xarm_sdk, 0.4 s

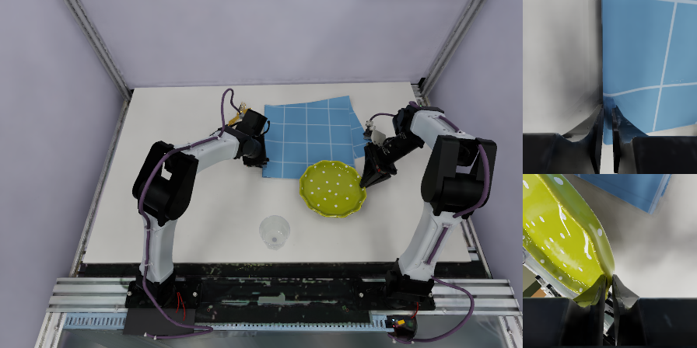R 308 -263 67, -12 57 -81, 6 -81 -58, 8. L 410 42 19, 43 -25 -87, -1 -96 28, 8. Camera -113 14 860, 50 3 -87, 1 -100 -3
right.set_servo_cartesian([308.2, -263.0, 67.1, -144.3, 3.7, 7.1])
right.set_gripper_position(76)
left.set_servo_cartesian([410.1, 42.1, 19.1, 162.3, -24.4, 7.0])
left.set_gripper_position(77)

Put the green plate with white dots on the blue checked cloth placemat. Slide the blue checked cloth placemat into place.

right.set_servo_cartesian([334.0, -200.2, 79.5, -144.3, 0.8, 2.7])
right.set_gripper_position(0)
left.set_servo_cartesian([354.6, 66.5, 33.3, 160.1, -26.5, 8.7])
left.set_gripper_position(0)
